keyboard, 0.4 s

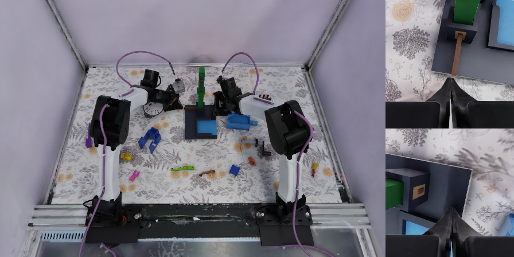R 92 924 636, -36 77 53, 93 31 18, 0. L -55 907 657, 85 50 16, 18 0 -98, 0. Camera 958, 0 86 51, 100 0 0

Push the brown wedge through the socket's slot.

L> f1
